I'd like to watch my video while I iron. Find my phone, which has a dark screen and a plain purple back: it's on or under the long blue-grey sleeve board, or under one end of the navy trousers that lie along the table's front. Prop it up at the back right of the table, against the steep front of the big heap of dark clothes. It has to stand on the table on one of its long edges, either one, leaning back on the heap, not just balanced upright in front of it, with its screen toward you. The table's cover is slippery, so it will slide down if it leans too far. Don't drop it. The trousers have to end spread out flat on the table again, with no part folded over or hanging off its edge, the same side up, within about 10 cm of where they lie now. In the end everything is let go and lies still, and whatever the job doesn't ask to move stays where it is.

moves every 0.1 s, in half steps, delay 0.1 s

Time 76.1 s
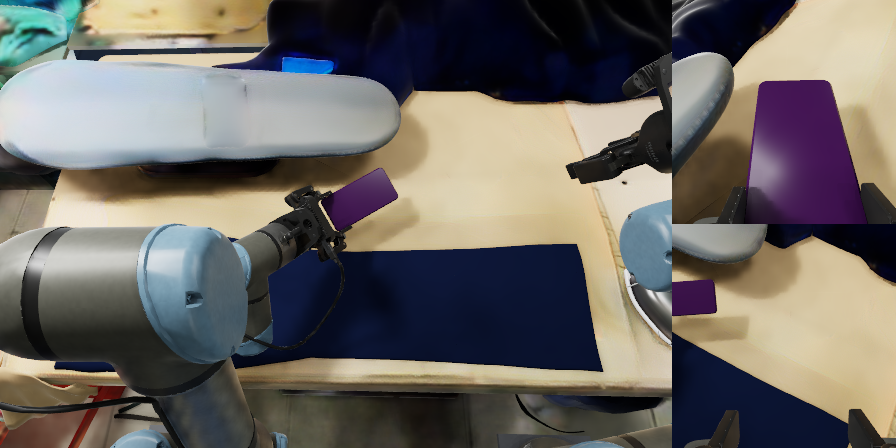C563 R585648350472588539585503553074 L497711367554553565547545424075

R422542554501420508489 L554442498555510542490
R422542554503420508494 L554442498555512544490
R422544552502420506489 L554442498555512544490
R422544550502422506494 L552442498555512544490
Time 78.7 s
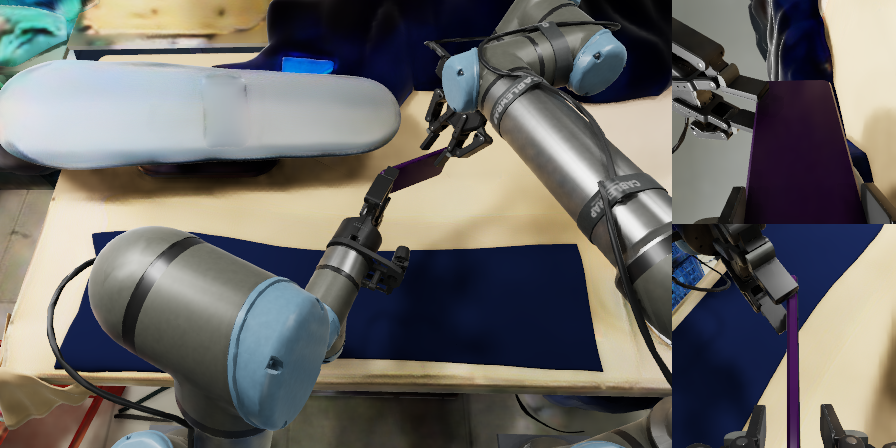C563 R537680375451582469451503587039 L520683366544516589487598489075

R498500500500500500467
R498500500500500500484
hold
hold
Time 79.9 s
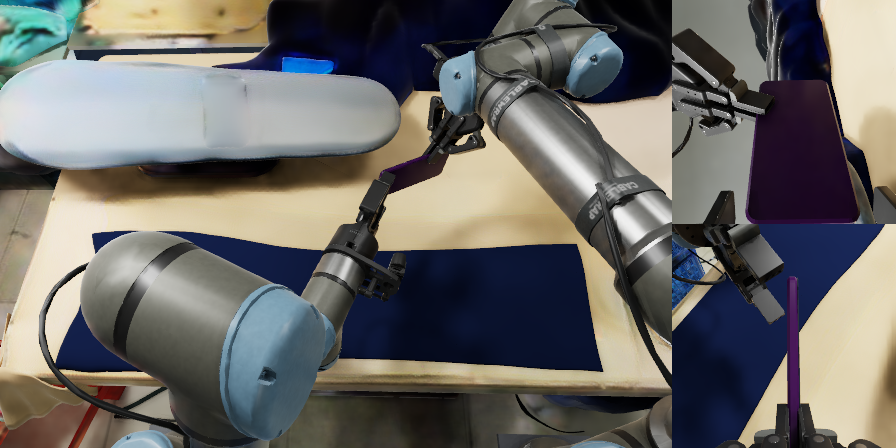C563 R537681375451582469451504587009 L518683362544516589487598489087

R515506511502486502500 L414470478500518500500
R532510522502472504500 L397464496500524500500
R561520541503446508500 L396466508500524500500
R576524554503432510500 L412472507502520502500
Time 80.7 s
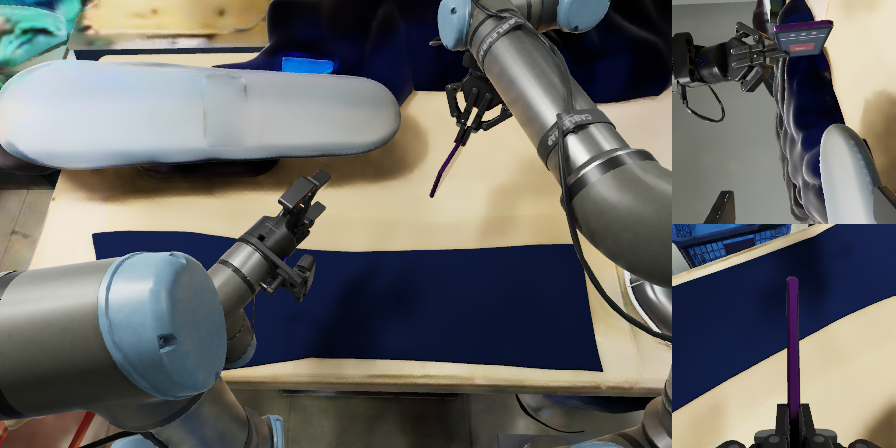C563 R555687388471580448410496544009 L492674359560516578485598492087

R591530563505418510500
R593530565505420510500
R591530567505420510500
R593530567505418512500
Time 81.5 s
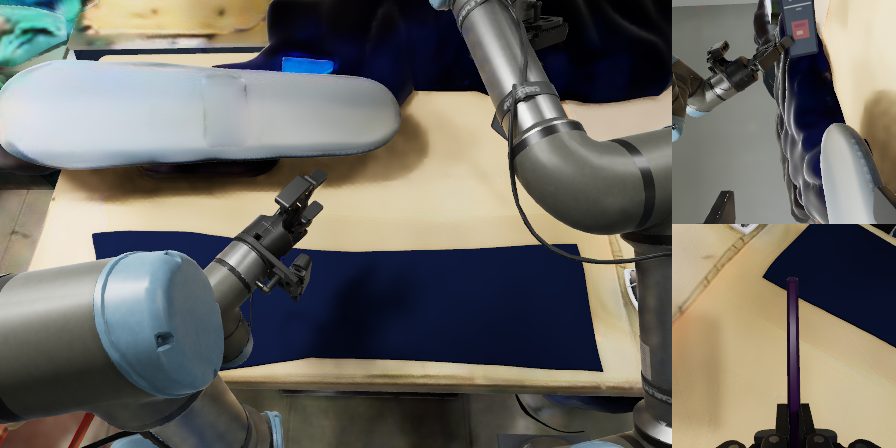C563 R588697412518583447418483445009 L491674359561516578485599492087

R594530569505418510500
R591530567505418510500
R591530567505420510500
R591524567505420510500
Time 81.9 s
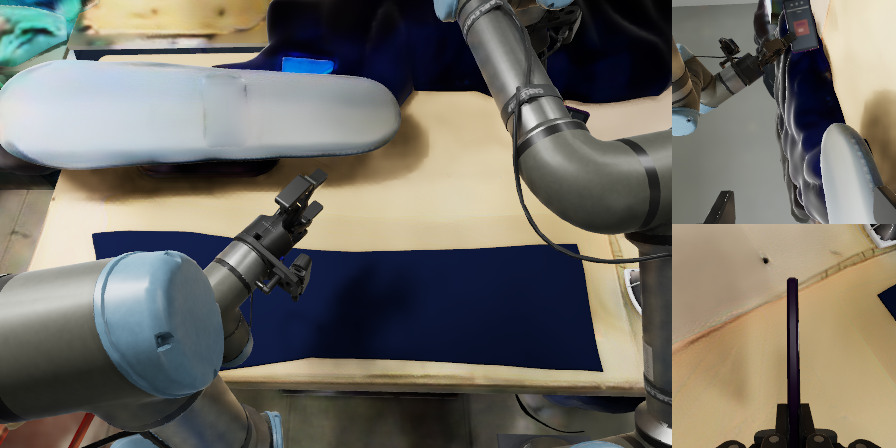C563 R604703425536586465457482412009 L491674359561516578485599492087

R588532572503436508500
R586540574502452506500
R574546573502478504500
R565552565500490500500
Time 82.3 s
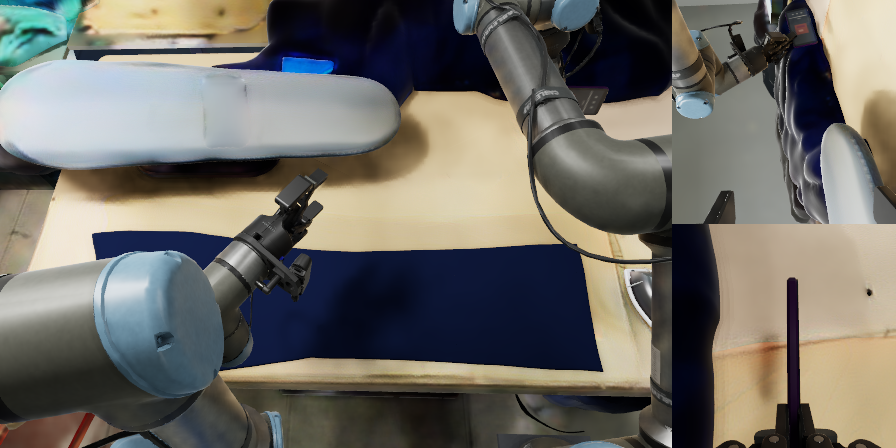C563 R619709439542589481494482402009 L491674359561516578485599492087

R544540547
R534532531
R517514513
R510508505
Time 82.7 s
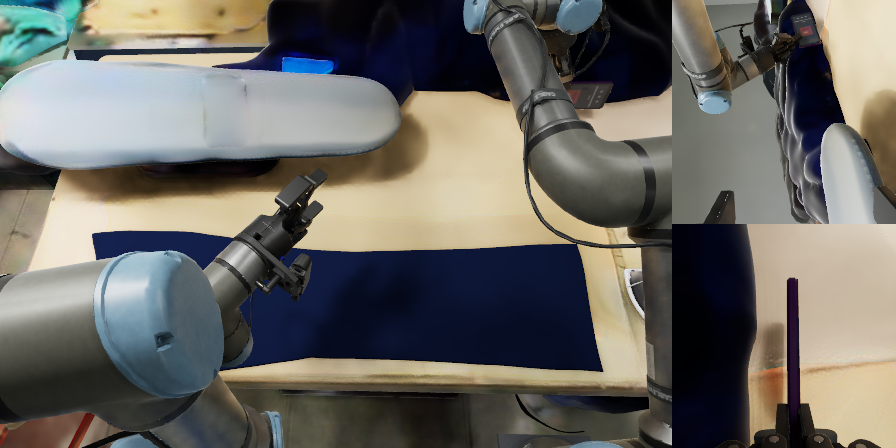C563 R626716447542589482496483402009 L491674359561516578485599492087

R504502498
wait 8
R502508506
R507516512
R509524513
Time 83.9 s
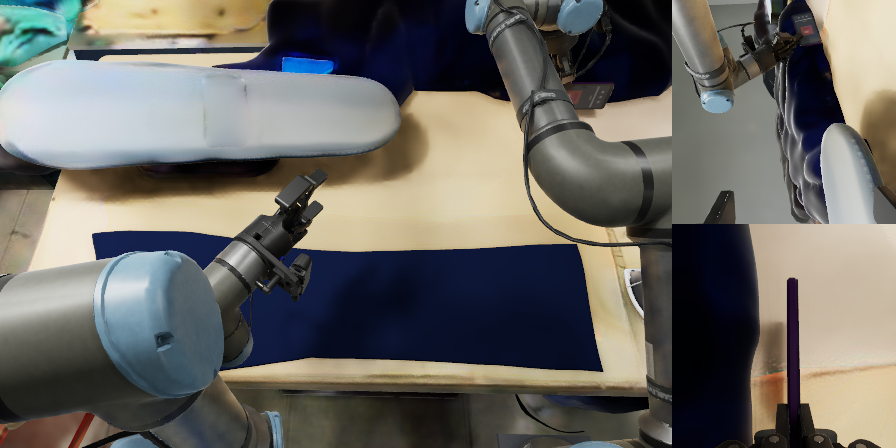C563 R627717448542589482496482402009 L491674359561516578485599492087

R507524510
R504522506
R500518504
R500510502
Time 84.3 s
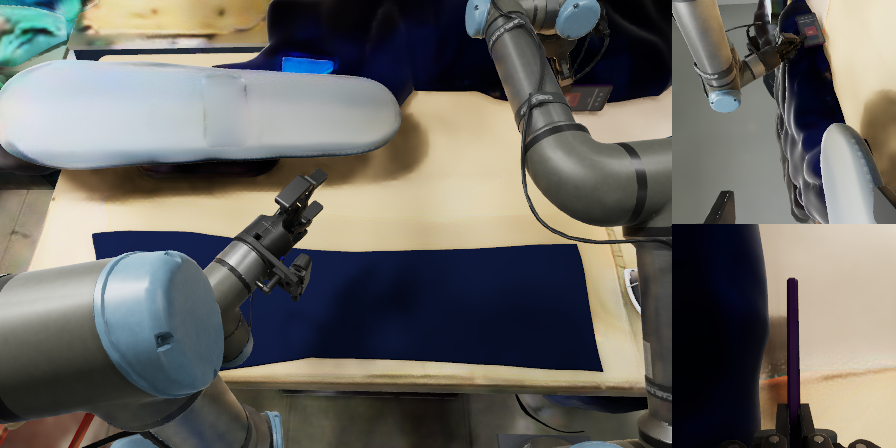C563 R629721449542589482496482402009 L491674359561516578485599492087

R500506500
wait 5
R500502500
R500504500
R500504500
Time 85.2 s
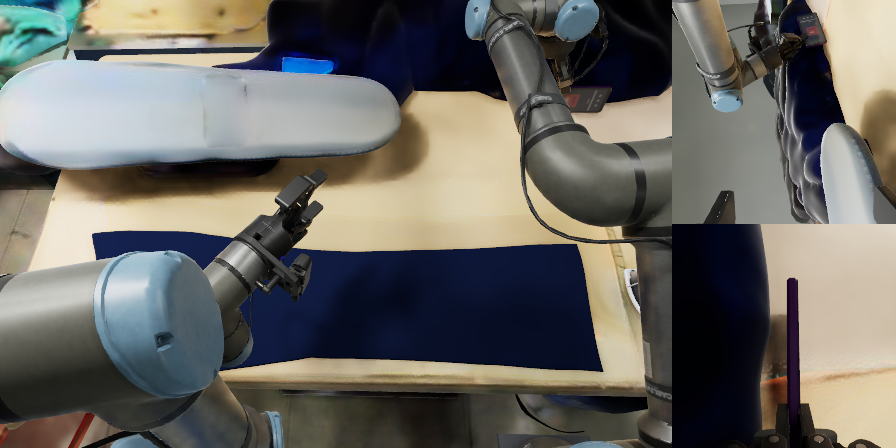C563 R629722449542589482496482402009 L491674359561516578485599492087

R500506500
R500506500
R500506500
R500504498
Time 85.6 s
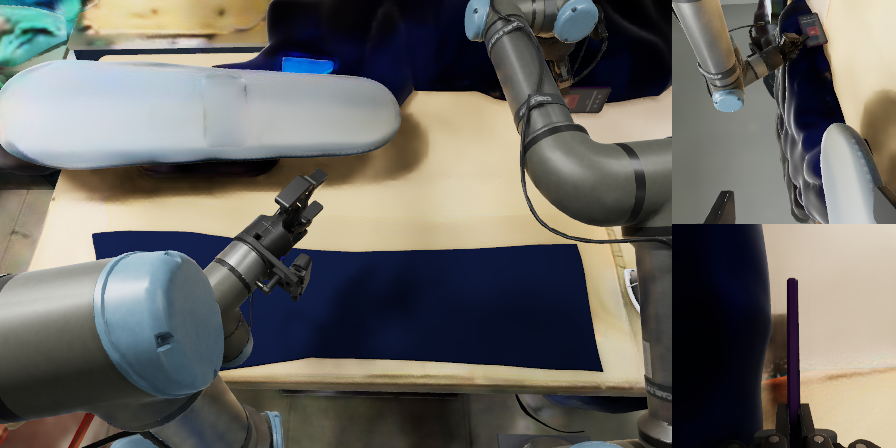C563 R629723449542589482496482402009 L491674359561516578485599492087

R500506498
R500504498
R500500500
hold
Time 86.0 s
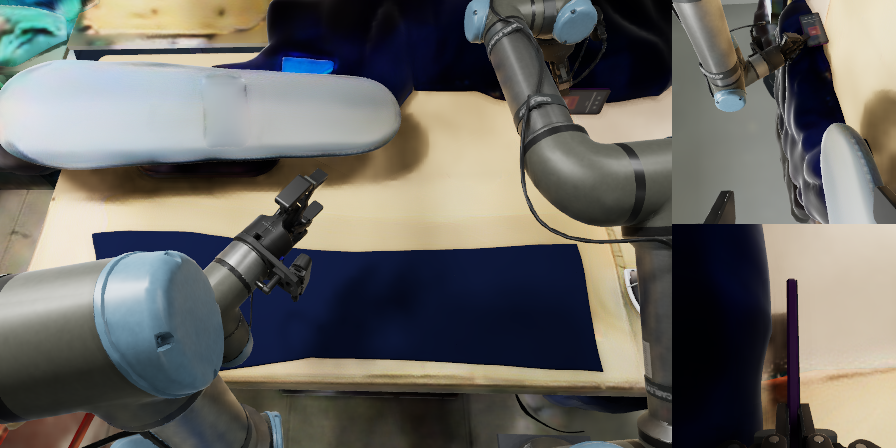C563 R629724449543589482496482402009 L491674359561516578485599492087

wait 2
R500500500500500500504
R500498500
hold
R500496500
R498488502
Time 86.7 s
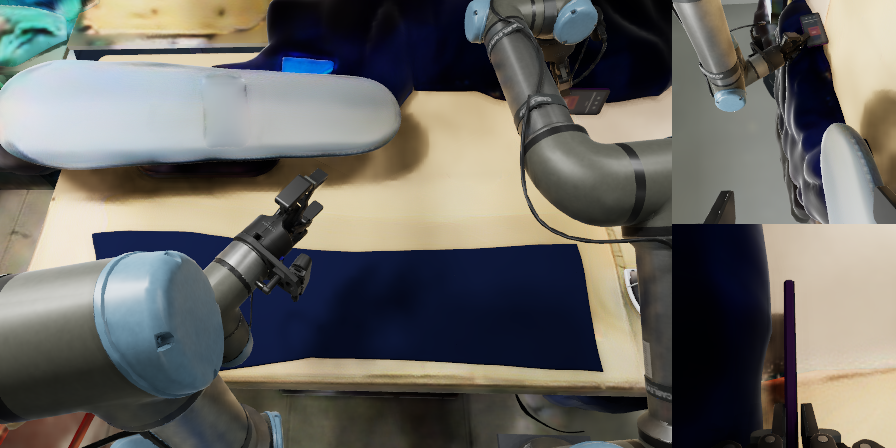C563 R629724449543589482496482402013 L491674359561516578485599492087

R498480506
R499474508
R500478506
R500466502
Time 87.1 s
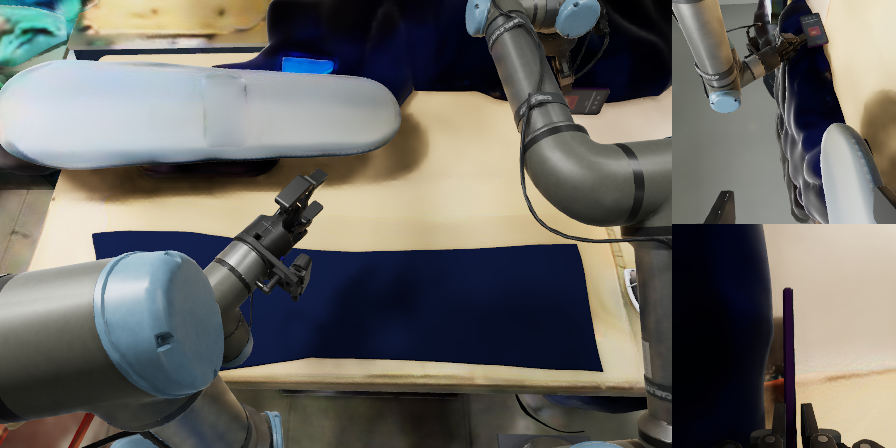C563 R629720450542589482496482402013 L491674359561516578485599492087

R498454500
R487442481500500500507
R475438462500500500507
R455430435500500500519
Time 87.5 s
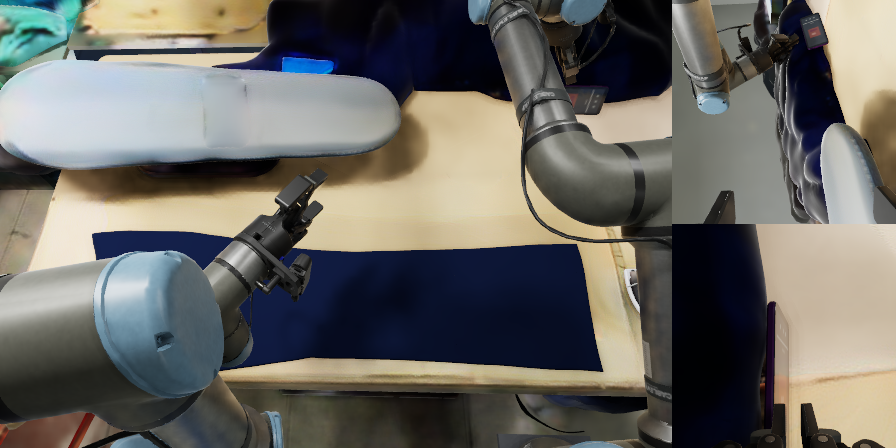C563 R628713448543589482496482402016 L491674359561516578485599492087

R446420426502500500513
R446428428502500500521
R455436439502500500510
R467456460500500500511
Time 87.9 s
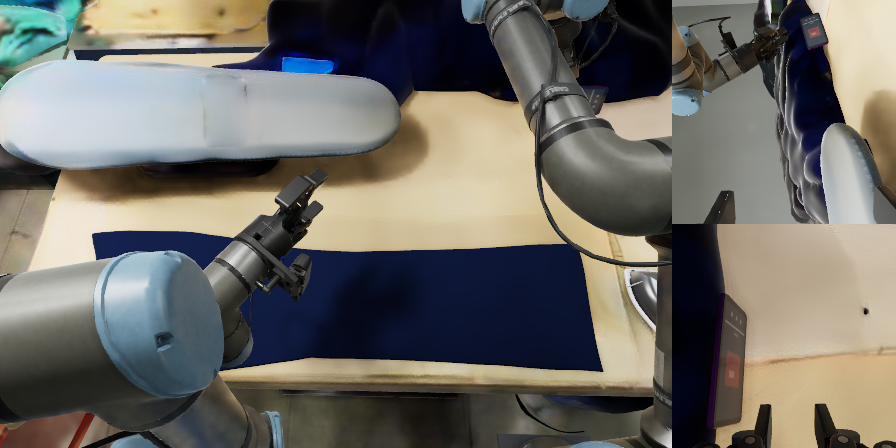C563 R619699435543589482496482402040 L491674359561516578485599492087

R476468470
R489484487
R493492492
hold
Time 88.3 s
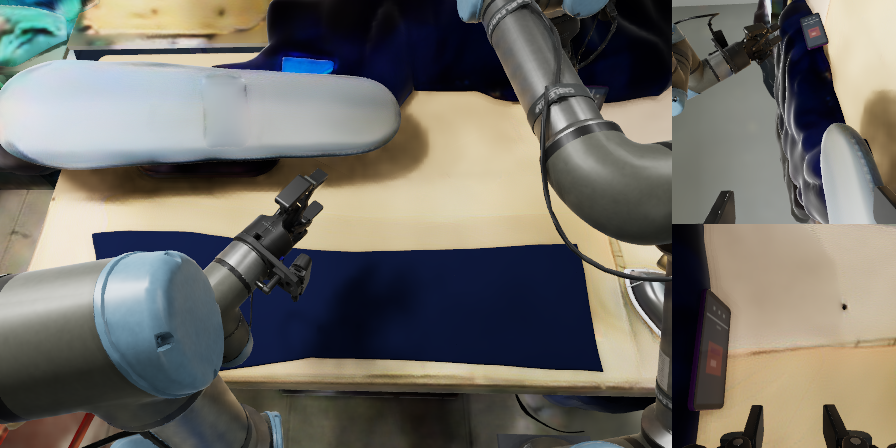C563 R616696431543589482496482402043 L491674359561516578485599492087

hold
R498496500
R498496500
hold
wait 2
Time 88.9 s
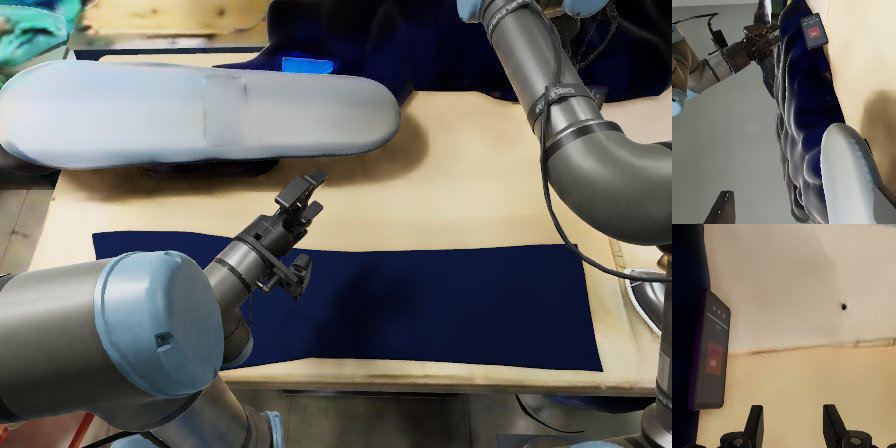C563 R616695431543589482496482402043 L491674359561516578485599492087

hold
hold
hold
hold
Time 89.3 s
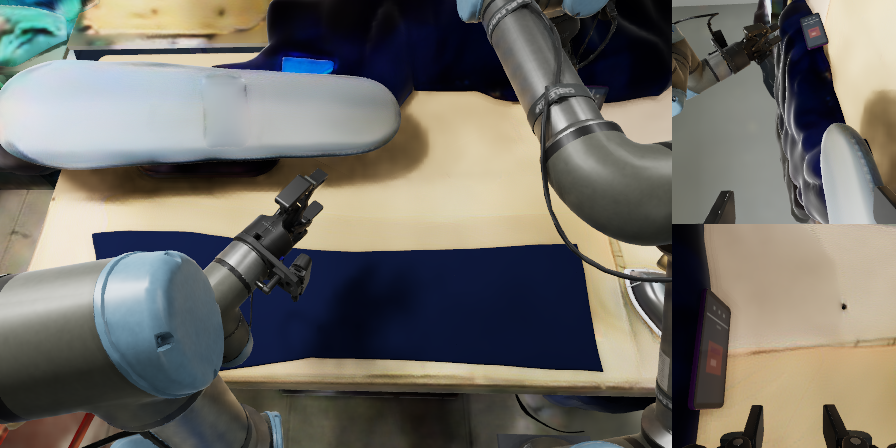C563 R616695431543589482496482402043 L491674359561516578485599492087

hold
hold
hold
hold
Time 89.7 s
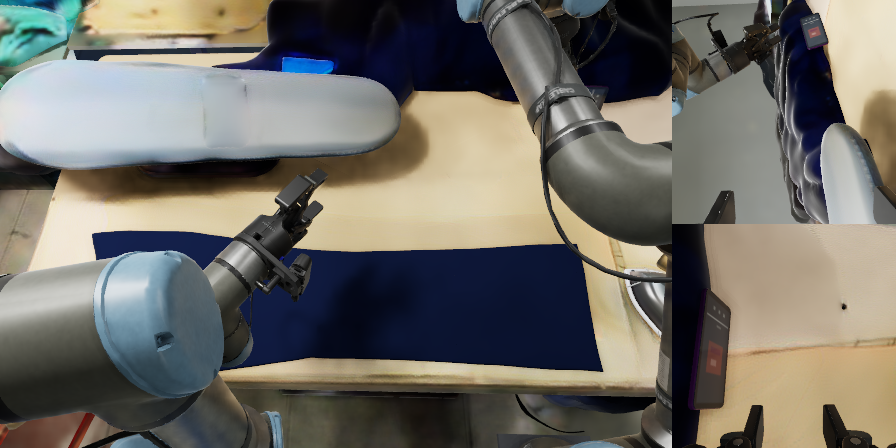C563 R616695431543589482496482402043 L491674359561516578485599492087

hold
hold
hold
hold
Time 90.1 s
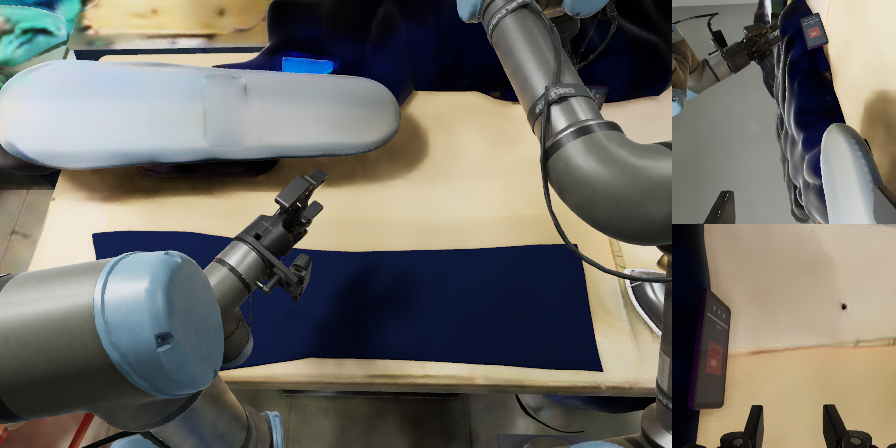C563 R616695431543589482496482402043 L491674359561516578485599492087

done
